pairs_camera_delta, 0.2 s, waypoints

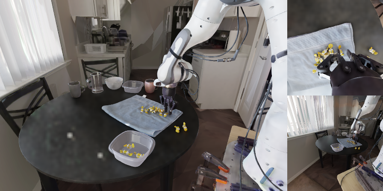R 148 99 944, 1 92 40, 56 32 -77, 35. Camera 509, 0 -91 -41

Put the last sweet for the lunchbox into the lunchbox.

position x=-5 y=+6 z=+10 rotation rx=+1.0 ry=-0.7 rz=-0.2 grip=+1
